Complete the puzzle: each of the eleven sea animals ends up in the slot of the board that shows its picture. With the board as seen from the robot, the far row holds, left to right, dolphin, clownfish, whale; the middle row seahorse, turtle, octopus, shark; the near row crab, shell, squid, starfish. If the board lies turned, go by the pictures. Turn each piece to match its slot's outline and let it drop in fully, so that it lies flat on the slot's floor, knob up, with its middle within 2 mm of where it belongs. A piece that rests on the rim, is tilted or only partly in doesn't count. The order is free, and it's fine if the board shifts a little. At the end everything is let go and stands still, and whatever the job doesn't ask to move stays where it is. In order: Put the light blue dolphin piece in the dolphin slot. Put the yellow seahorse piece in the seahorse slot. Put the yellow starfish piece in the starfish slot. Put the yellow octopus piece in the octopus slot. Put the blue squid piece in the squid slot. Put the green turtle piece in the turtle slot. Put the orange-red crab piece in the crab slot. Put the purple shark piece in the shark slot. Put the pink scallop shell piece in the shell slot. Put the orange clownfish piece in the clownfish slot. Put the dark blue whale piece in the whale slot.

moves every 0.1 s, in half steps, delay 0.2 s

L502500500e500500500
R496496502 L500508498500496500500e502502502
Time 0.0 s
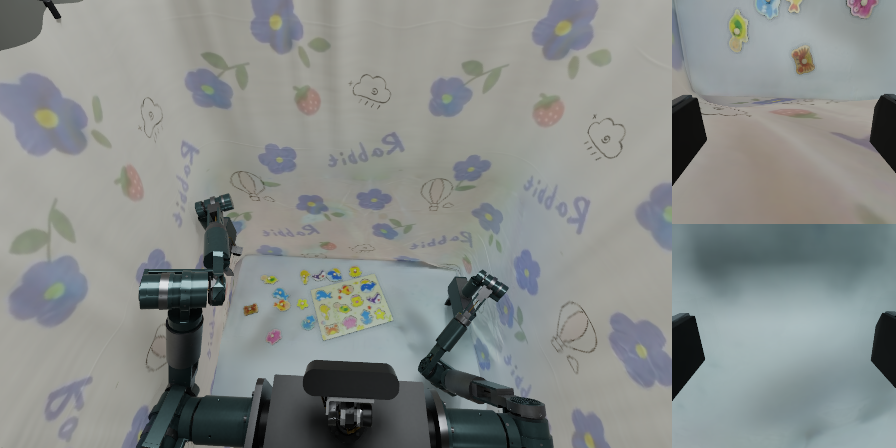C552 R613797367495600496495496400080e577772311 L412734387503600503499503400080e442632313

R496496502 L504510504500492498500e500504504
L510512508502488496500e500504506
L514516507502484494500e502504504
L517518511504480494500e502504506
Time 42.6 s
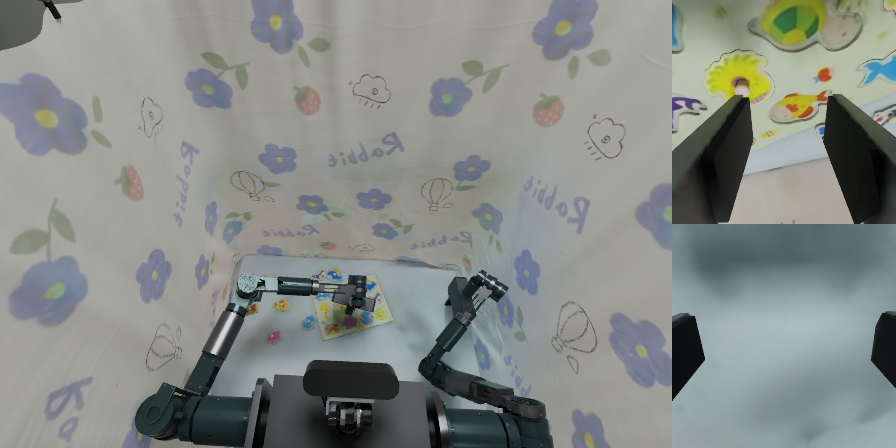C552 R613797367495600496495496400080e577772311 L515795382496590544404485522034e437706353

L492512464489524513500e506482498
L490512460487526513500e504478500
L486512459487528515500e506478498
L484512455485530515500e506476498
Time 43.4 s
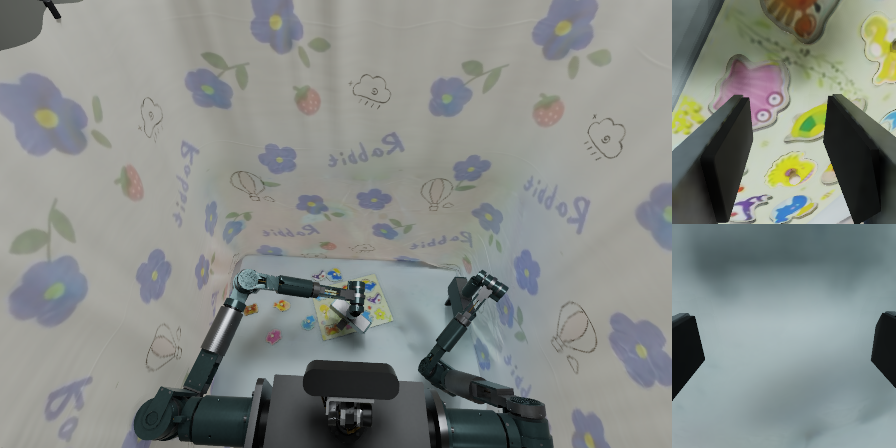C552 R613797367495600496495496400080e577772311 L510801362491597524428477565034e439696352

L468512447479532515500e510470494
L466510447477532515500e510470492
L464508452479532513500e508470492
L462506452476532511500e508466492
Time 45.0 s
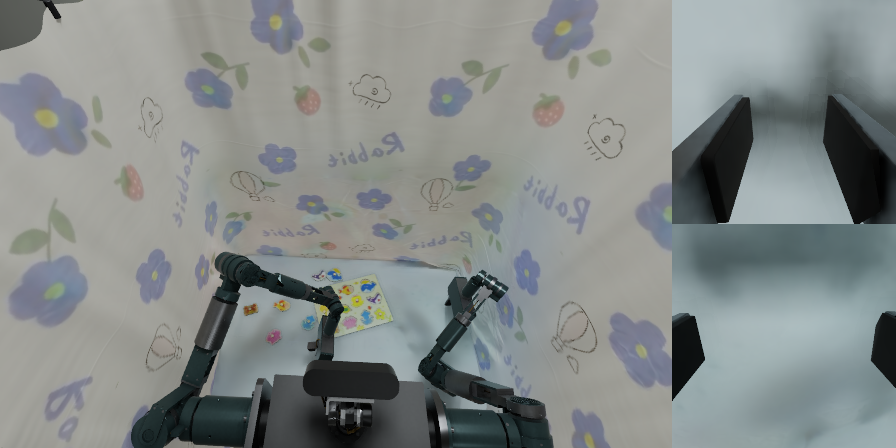C552 R613797367495600496495496400080e577772311 L484803325478593470504531595034e445669342

L488492507491508488500e507470482
L493492512493508486500e507472482
L493492518495506486500e505474482
L493492524499504486500e505474482
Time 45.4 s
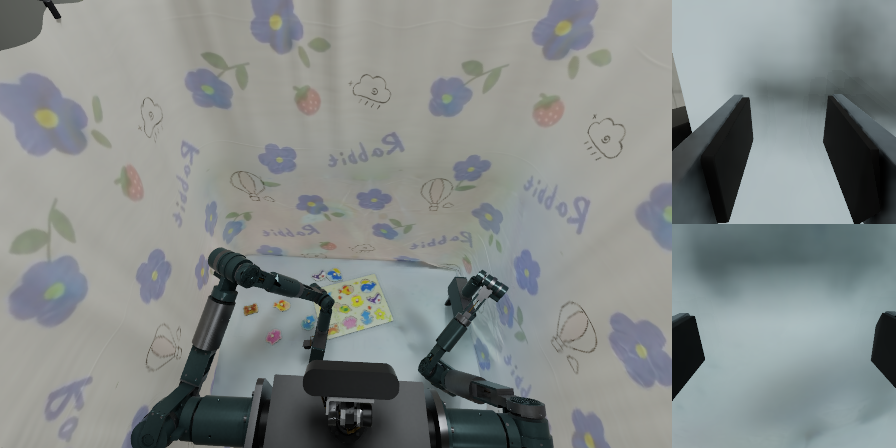C552 R613797367495600496495496400080e577772311 L482802326486592464514538591034e447663339

L495492530501504484500e505474482
L496492534503502484500e505476482
L494492540507502486500e505476482
L494490542507502488500e503478484
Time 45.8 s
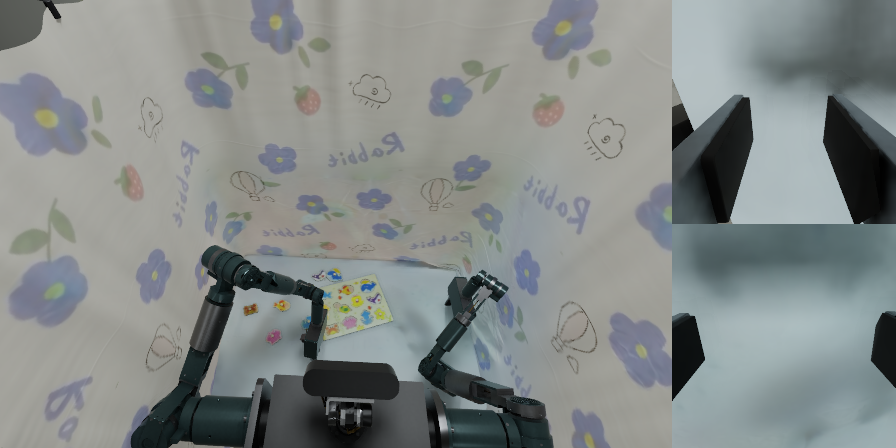C552 R613797367495600496495496400080e577772311 L482800331495593464521536591034e448658335

L492490544509502488500e503480484
L492490546511502487500e503480482
L490488548512502489500e503482484
L488486551514502489500e503482484
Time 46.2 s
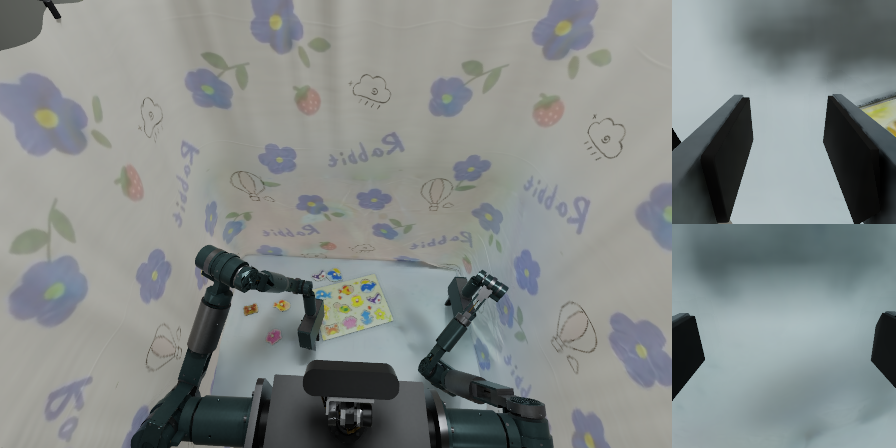C552 R613797367495600496495496400080e577772311 L481798340505595470526528592034e448654332

L488486549514500491500e503484484
L486486547514500493500e503486486
L484486547514502493500e503486486
L484486543512502495500e501488488
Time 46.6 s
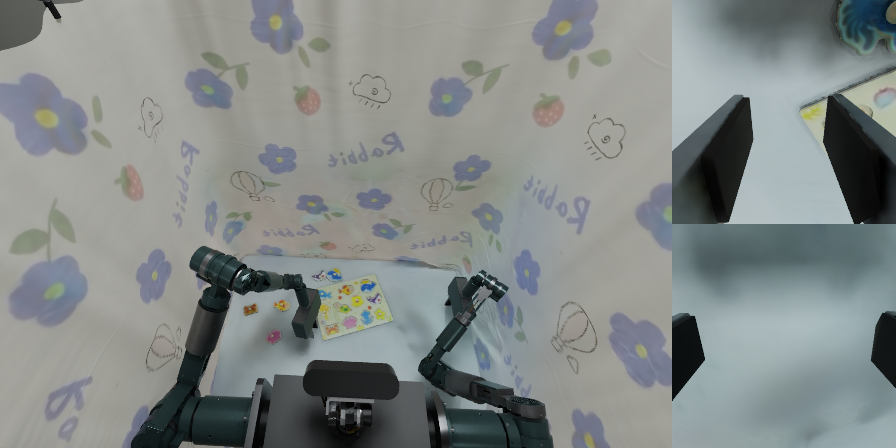C552 R613797367495600496495496400080e577772311 L479795351512597480529516594034e449650328

L486486539512500495500e502490490
L488488535510500496500e502490490
L485488529510500498500e502492492
L487490525508500500500e502492492
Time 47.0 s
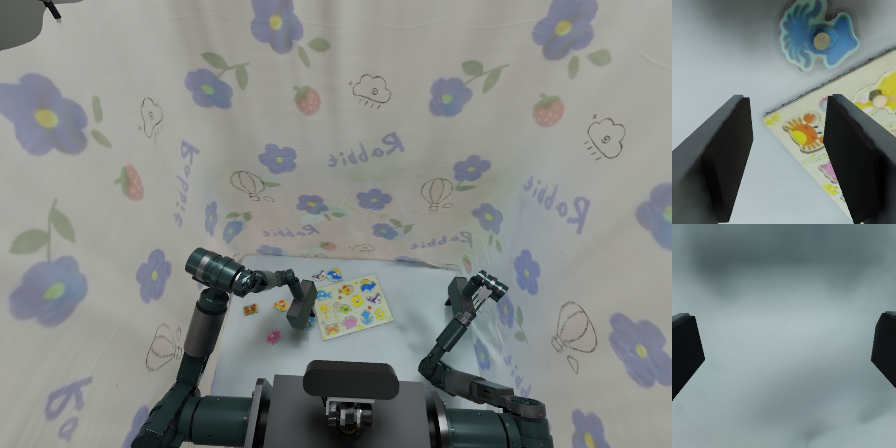C552 R613797367495600496495496400080e577772311 L476792361516598489530505595034e450647326

L491492518506500500500e502496496
L495496514e500498496
L496496508e500498498
Le500498498
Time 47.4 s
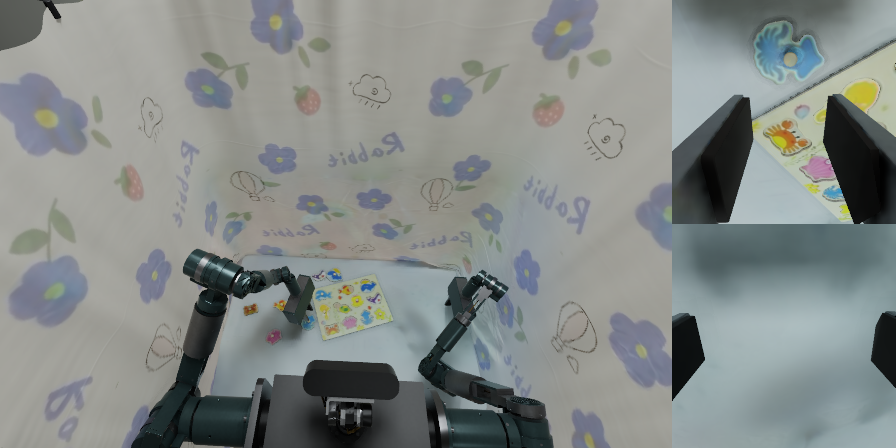C552 R613797367495600496495496400080e577772311 L474790365517598494530501595034e450646324

hold
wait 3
L500514500
L500526500
L500546500e466526546
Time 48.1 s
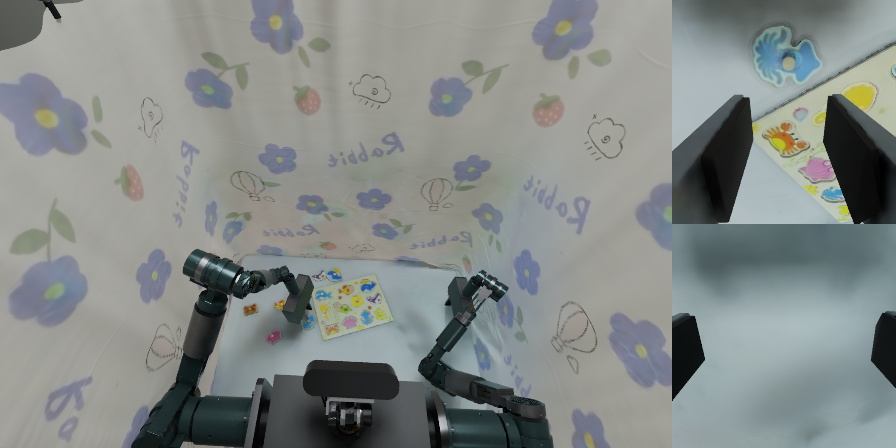C552 R613797367495600496495496400080e577772311 L473791366517598494530500595034e449648326

L500564502e457538560
L504566500
L502560498
L500546498e478534535
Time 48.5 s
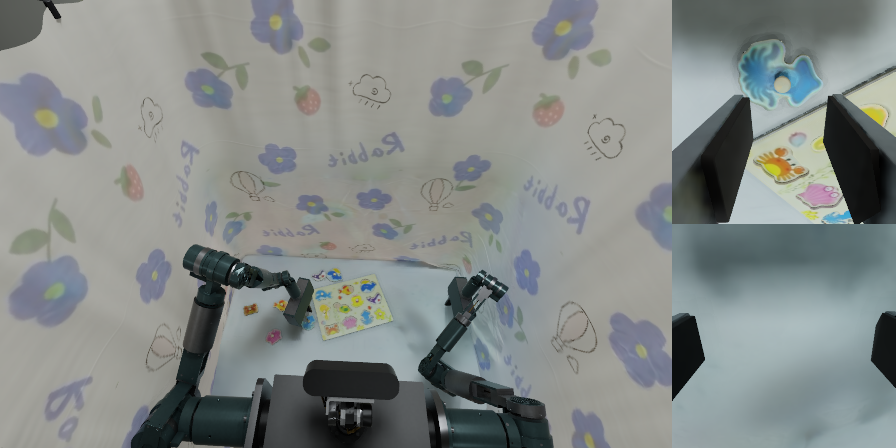C552 R613797367495600496495496400080e577772311 L473801366516599495530500595034e445653333

L500534496e471526531
L502522498
L500514498
L500506500502500500466
